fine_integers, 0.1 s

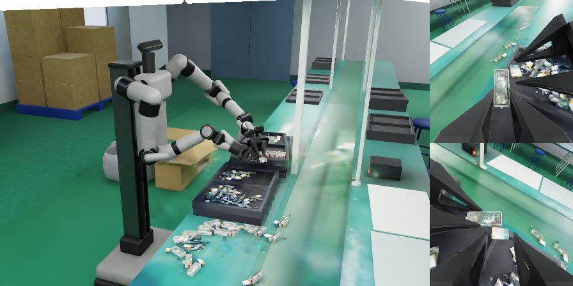R 521 -33 188, 82 26 -51, 44 -86 26, 40. L 533 21 185, 45 -76 -46, -88 -47 -8, 23. Camera 920 -1652 875, -32 88 -34, 94 35 0
52135,-3333,18810,-26007,-8234,-15482,4017,53273,2126,18458,19813,-12452,12679,2332

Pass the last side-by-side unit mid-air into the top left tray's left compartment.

50988,-4214,19785,-26013,-8203,-15529,4208,53283,2133,18466,19813,-12452,12679,1504
